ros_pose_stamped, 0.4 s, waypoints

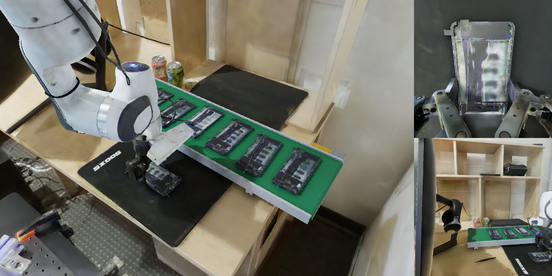R 448 -12 11, -2 -1 -100, 100 -1 -1, 76. Camera 102 -468 646, 60 44 -67, 59 -81 -1
pose: {position: {x: 0.4481, y: -0.0122, z: 0.0107}, orientation: {x: -0.710, y: -0.704, z: 0.008, w: 0.002}}
gripper: {position: 0.0756}

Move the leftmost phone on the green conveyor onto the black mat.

pose: {position: {x: 0.4488, y: -0.0123, z: 0.0105}, orientation: {x: -0.712, y: -0.702, z: -0.001, w: 0.003}}
gripper: {position: 0.0884}
